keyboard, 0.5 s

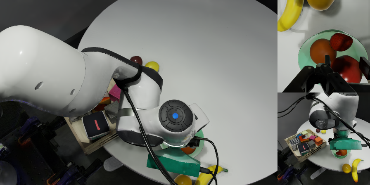R 114 867 300, 11 98 17, -97 7 23, 56. Camera 986, 0 87 49, 100 0 0

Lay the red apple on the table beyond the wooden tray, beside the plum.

> a1 r20 w20 k4 q21 z30
